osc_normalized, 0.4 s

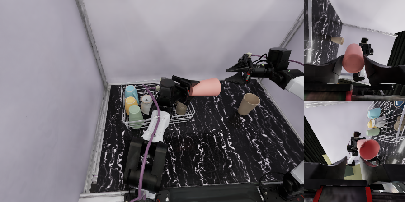R 411 -75 366, 30 94 -16, -13 -13 -98, 45. L 398 67 298, 68 -71 -17, 22 -3 98, 68. Camera -115 290 836, 64 -3 -77, -5 -100 0

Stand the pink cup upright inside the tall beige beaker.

[0.001, 0.002, -0.003, 0.000, -0.004, -0.001, -0.05, 0.001, 0.000, 0.008, 0.001, -0.001, 0.006, 0.38]
